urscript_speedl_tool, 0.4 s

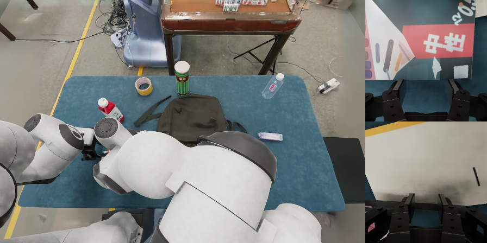R -287 797 204, -16 99 5, 3 5 -100, 30. L -410 803 206, 19 98 0, 3 -1 -100, 50. Camera 851, -2 92 40, 100 2 0

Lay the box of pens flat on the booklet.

speedl(in_tool([0.096, 0.009, -0.019, -0.02, 0.00, -0.13]), a=5) # right
rq_move(165) # right
speedl(in_tool([0.096, 0.025, 0.018, 0.04, -0.01, -0.13]), a=5) # left
rq_move(104) # left
